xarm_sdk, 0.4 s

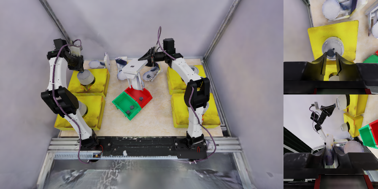R 431 3 308, 2 99 -14, -33 -12 -93, 24. L 463 424 214, 57 3 -82, -10 -99 -11, 29. Camera -111 -23 857, 49 3 -87, 0 -100 -3
right.set_servo_cartesian([431.4, 3.1, 308.3, -98.4, 19.1, -3.8])
right.set_gripper_position(241)
left.set_servo_cartesian([463.5, 424.4, 214.2, -172.6, -33.8, -9.7])
left.set_gripper_position(294)

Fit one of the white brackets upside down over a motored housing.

right.set_servo_cartesian([431.7, 3.1, 308.1, -98.4, 19.1, -3.8])
right.set_gripper_position(0)
left.set_servo_cartesian([460.4, 418.8, 203.3, -172.2, -34.7, -9.6])
left.set_gripper_position(0)
